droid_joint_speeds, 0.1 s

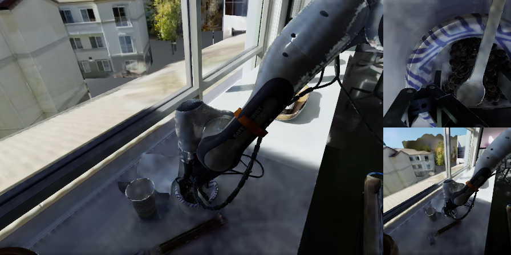R joints 8 35 7 -109 -9 143 43, 599 161 20, -2 -1 -100, 37 93 -2, 73. Camera 316 551 616, 50 -66 -56, -82 -57 -5

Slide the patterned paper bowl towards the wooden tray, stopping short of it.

[-0.05, -0.06, -0.01, -0.10, 0.01, 0.04, -0.05, 0.17]
